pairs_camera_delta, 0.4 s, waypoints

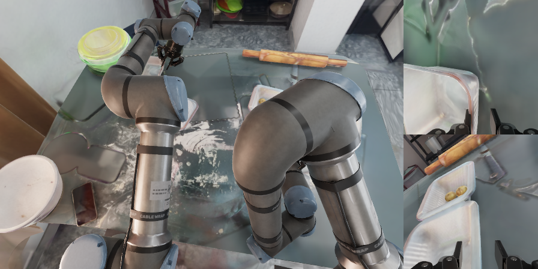R 287 21 816, 8 -53 84, 84 49 23, 41. L -183 -344 1060, -47 50 73, 87 40 28, 25. Camera 781, -6 -50 -86

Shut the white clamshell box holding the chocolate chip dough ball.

R: position x=-2 y=+2 z=+4 rotation rx=+0.5 ry=+0.4 rz=+0.2 grip=-1 | L: position x=+23 y=+14 z=-7 rotation rx=-5.1 ry=+0.9 rz=+4.8 grip=-10
